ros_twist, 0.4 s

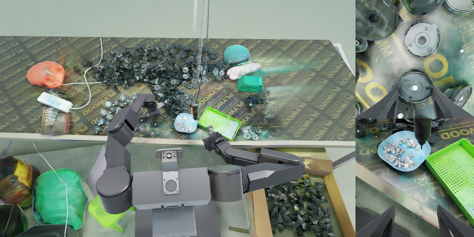R 340 -209 124, 67 32 -67, 43 -90 1, 54. L 570 97 31, 2 -9 -100, -97 -23 0, 41. Camera -172 -28 1278, 49 -2 -87, -6 -100 -2

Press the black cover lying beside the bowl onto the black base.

right_twist: {linear: {x: 0.000, y: 0.000, z: 0.000}, angular: {x: 0.00, y: 0.00, z: 0.00}}
right_gripper: {position: 0.055}
left_twist: {linear: {x: 0.000, y: 0.000, z: 0.001}, angular: {x: -0.01, y: 0.00, z: 0.00}}
left_gripper: {position: 0.031}
